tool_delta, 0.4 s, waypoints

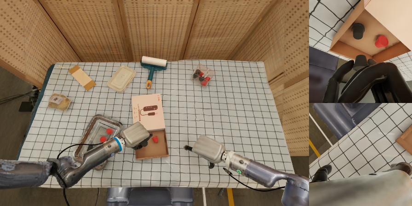R 193 647 9, -13 93 -34, -77 12 63, 106, tips -3 66 143, -4 161 140, -23 81 103, -33 82 79, -50 83 72. L -46 661 67, 44 79 -42, 69 0 72, 26, tips 15 94 116, 38 117 140, 35 78 87, 45 82 70, 57 85 57. Camera 748, 0 93 37, 100 0 0

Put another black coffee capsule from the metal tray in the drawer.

R500500500500500500501t500500500i500500500l500500500 L475517540510500512484t500500500i500500500
